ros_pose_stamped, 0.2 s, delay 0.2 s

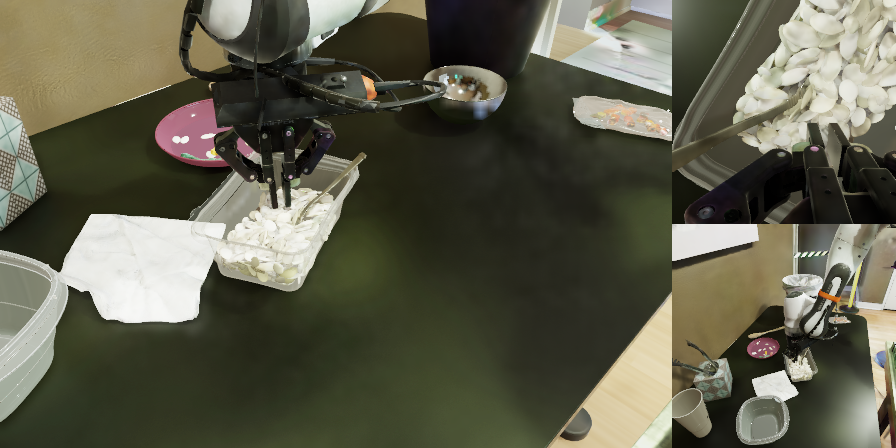R 532 7 39, 0 0 -100, 47 89 0, 11. Camera 67 311 435, 60 -50 -62, -65 -76 -1
pose: {position: {x: 0.5319, y: 0.0070, z: 0.0394}, orientation: {x: 0.240, y: 0.971, z: 0.001, w: 0.002}}
gripper: {position: 0.0114}

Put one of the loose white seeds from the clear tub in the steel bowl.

pose: {position: {x: 0.5304, y: 0.0049, z: 0.0613}, orientation: {x: 0.240, y: 0.971, z: -0.001, w: -0.001}}
gripper: {position: 0.0004}
